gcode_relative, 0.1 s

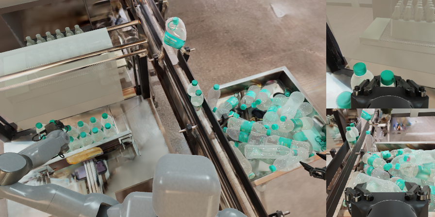R 287 -575 306, 71 39 -59, 47 -88 -3, 89. L 492 638 107, 63 52 -58, 63 -78 0, 30. Camera -127 5 1296, 53 3 -85, 6 -100 0

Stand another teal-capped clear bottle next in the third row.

T2 G91 G1 X0.7 Y0.2 Z0.8 A0.1 B-0.2 C0.0 S47.4
